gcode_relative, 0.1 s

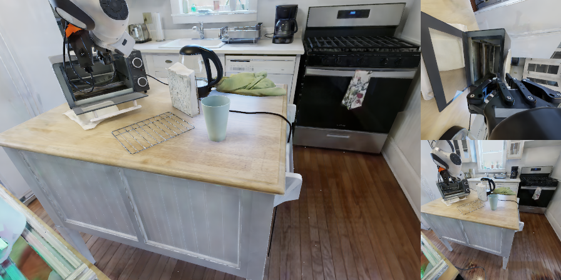R 539 266 237, 30 85 -43, 14 41 90, 22. Camera 25 -564 383, 70 47 -53, 53 -85 -5

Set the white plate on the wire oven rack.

G91 G1 X1.4 Y3.8 Z1.4 A0.0 B0.0 C0.0 S21.8
